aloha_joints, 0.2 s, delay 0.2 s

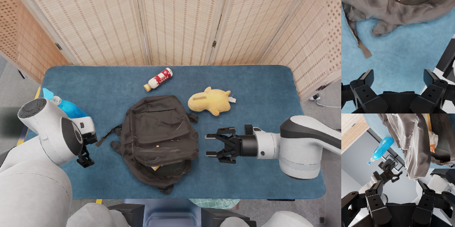R joints 60 -38 -85 -164 42 124 -48, 313 -122 214, 1 97 -24, -72 -16 -68, 60. L joints 54 -28 -40 -166 -24 131 53, 279 343 146, -15 -5 -99, -87 -46 15, 85. Camera 150 6 878, 40 3 -92, 5 -100 -1
[0.934, -0.492, -0.699, -2.893, -0.416, 2.294, 0.929, 1.00, 1.055, -0.669, -1.485, -2.854, 0.740, 2.171, -0.842, 0.70]

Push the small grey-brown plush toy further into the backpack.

done
